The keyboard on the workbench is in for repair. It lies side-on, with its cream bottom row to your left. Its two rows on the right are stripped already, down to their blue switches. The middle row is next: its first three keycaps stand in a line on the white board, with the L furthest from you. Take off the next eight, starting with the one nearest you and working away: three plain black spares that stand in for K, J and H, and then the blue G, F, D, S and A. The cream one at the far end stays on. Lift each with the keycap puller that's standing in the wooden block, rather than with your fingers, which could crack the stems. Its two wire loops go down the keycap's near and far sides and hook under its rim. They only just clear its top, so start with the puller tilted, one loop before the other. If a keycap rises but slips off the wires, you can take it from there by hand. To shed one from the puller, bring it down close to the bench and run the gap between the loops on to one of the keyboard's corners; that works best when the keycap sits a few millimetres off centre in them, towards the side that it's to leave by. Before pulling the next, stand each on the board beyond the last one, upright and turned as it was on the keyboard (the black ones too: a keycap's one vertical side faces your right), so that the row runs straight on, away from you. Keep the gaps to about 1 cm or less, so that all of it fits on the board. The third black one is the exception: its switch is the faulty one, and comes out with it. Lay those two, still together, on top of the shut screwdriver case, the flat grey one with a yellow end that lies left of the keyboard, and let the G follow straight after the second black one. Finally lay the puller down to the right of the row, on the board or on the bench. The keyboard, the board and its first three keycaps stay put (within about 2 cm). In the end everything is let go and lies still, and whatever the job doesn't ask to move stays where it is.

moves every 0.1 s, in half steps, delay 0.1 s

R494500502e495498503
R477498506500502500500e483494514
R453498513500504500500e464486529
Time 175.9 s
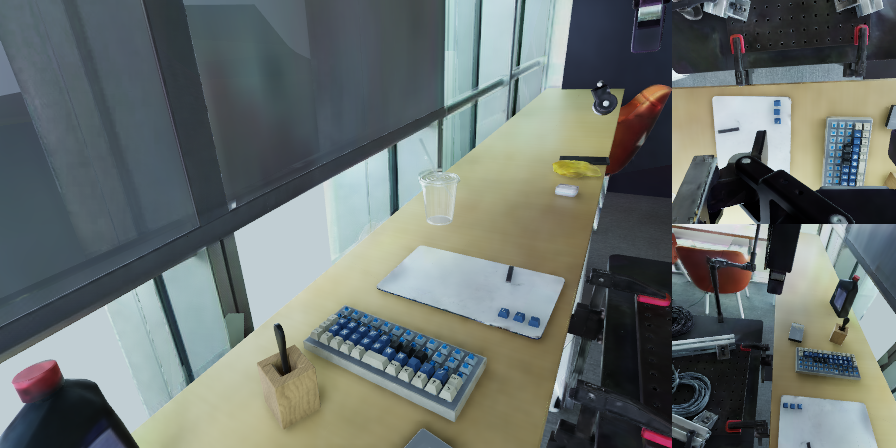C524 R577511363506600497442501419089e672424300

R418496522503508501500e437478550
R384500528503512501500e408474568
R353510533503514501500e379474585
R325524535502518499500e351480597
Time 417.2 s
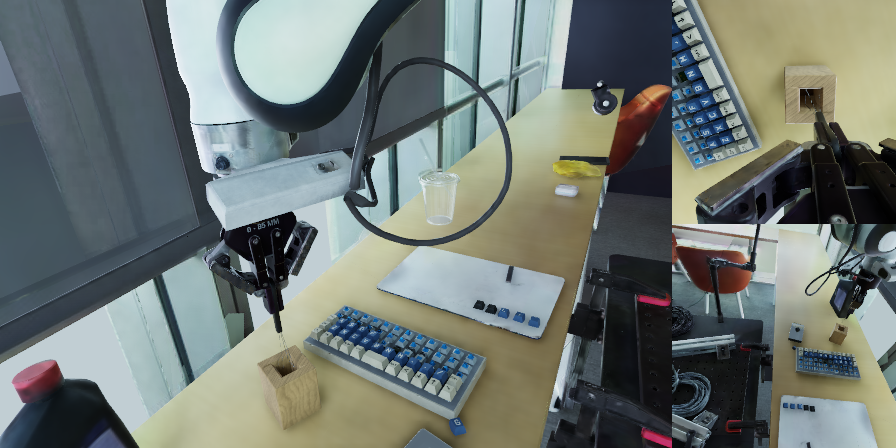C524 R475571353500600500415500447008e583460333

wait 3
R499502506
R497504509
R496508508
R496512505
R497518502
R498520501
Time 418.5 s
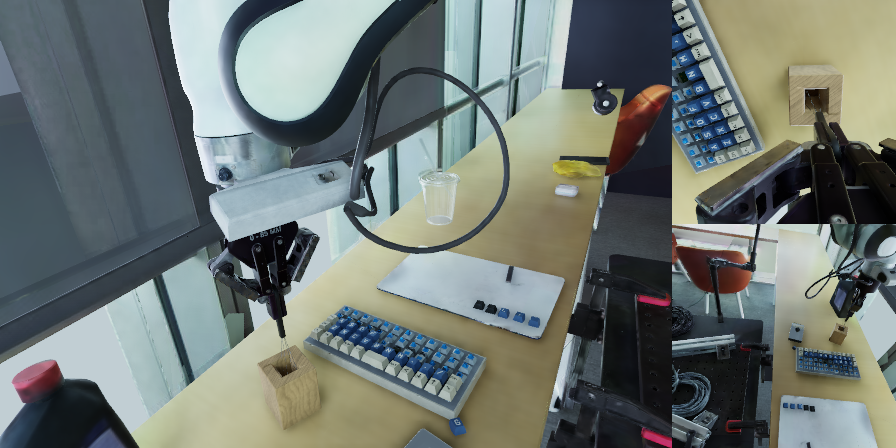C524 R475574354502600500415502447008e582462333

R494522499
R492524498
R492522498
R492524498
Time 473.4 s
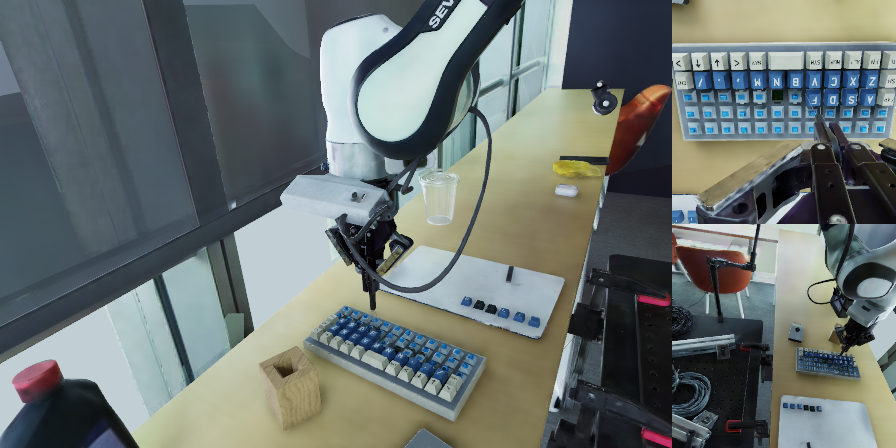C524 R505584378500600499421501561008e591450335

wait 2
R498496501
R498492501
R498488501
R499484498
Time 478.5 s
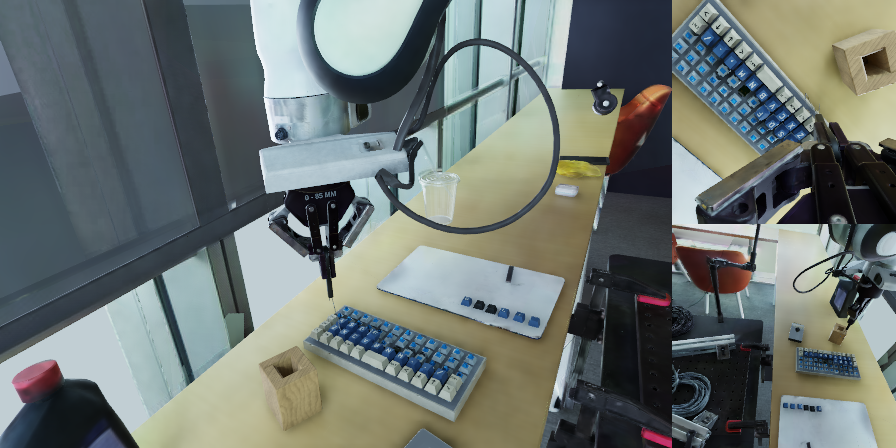C524 R490568364501600501403501477008e592449333

R452490462496444501493
R447498458497456502493
R449504460497470502493
R453508467497480499493
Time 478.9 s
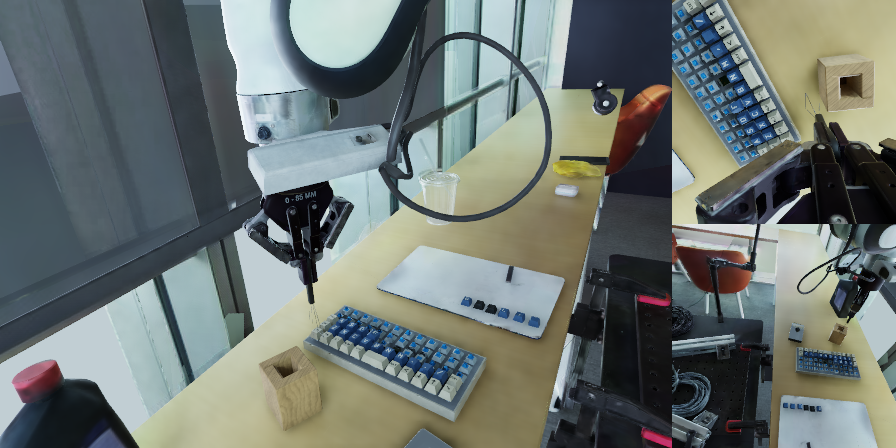C524 R484566359500600501411501455008e590451333

R461508471497486499493
R467506477497488499493
R473510482498490501493
R481512486498492501493
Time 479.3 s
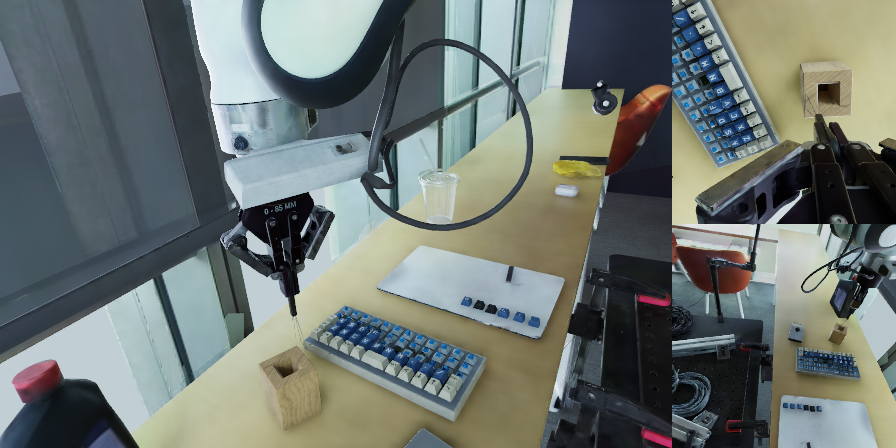C524 R479568355500600501413501451008e587455332

R484514487497494499493
R485516489497494499493
R484516487498494501493
R485514486498494501493
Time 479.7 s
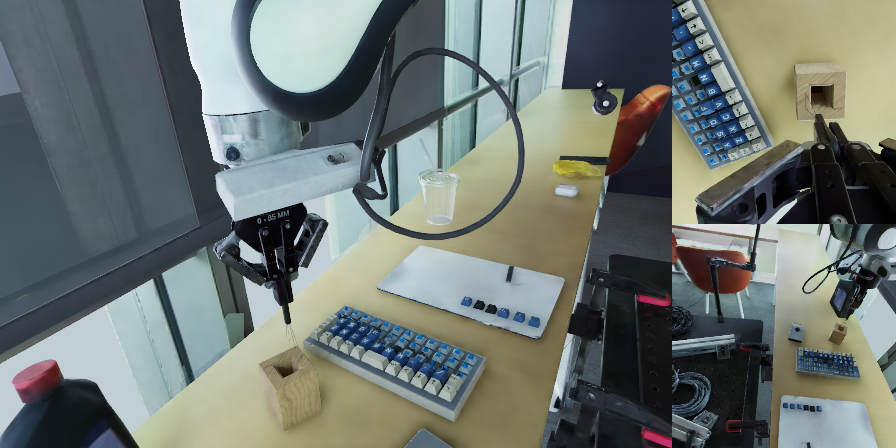C524 R477570354501600501413501450008e585457332

R488510489
R490504492
R491500494
R494498495
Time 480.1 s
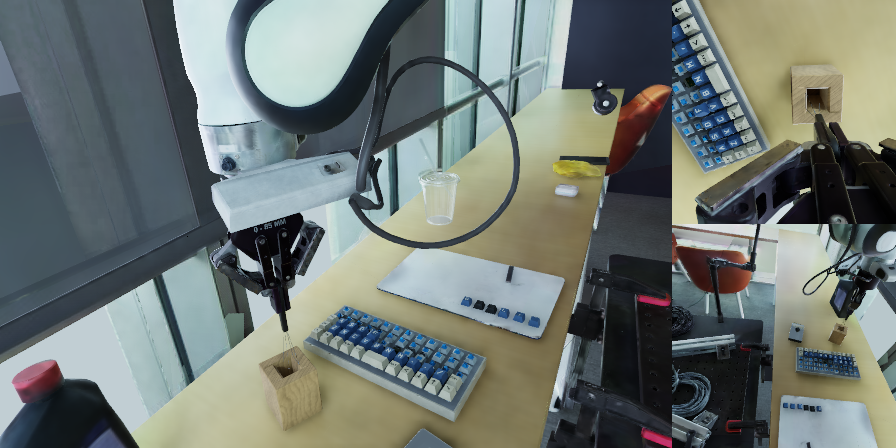C524 R476571353501600501414501450008e584458332

R495498493
R497500495
R498500497
hold
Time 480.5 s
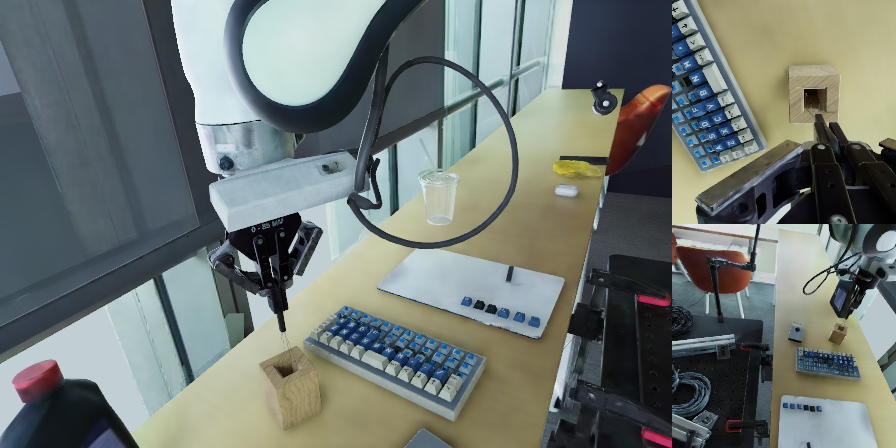C524 R476571352500600501414501449008e584459332

hold
hold
hold
R496504501
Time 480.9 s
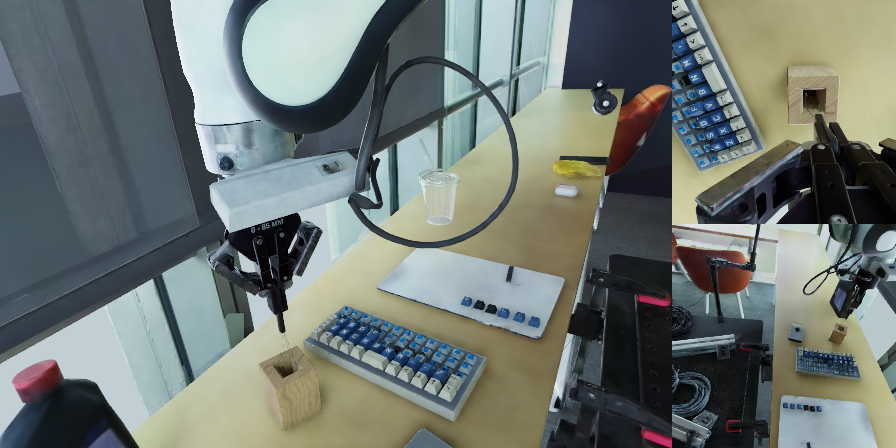C524 R476571352500600501415501448008e584459332

R492506503
R494510502
R496512501
R497516499
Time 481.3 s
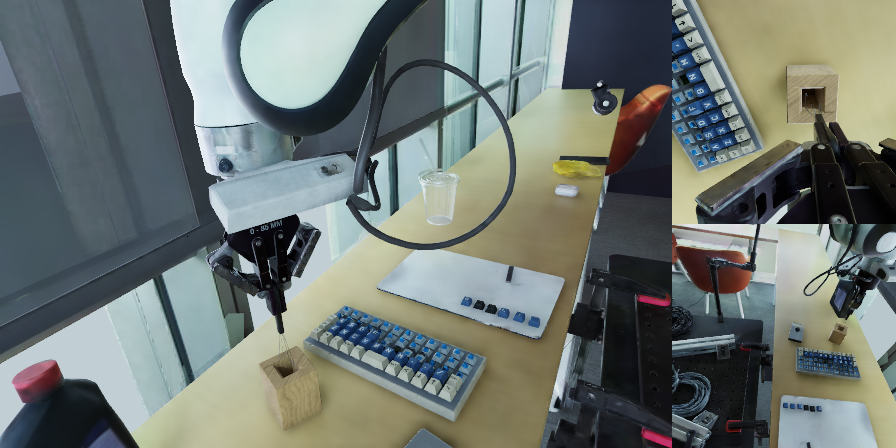C524 R475572353500600500415501448008e584460332

R497518499
R496516501
R496518501
R496518501
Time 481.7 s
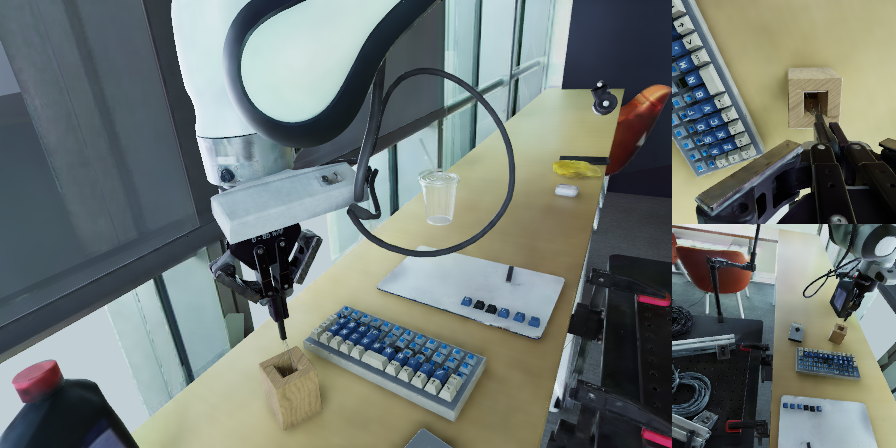C524 R476574352501600500415501448008e583461332

R494516502
R494518502
R494518502
R494518502
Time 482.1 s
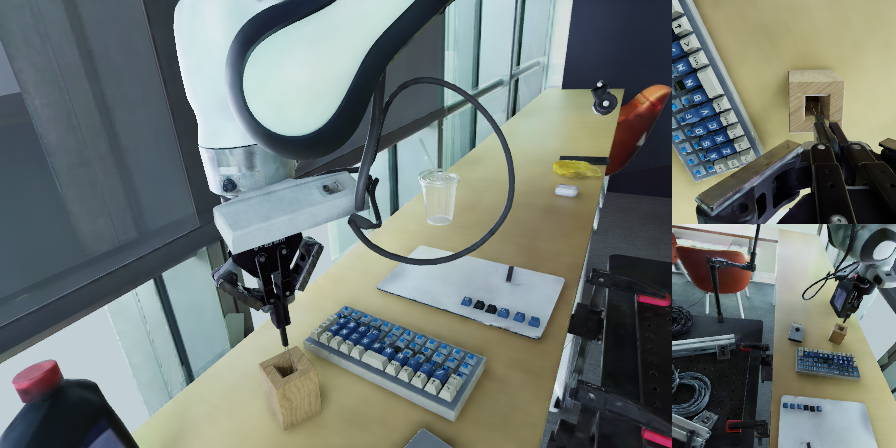C524 R476577352502600500415501448008e582462333

R494518502
R494520502
R494518502
R495518503
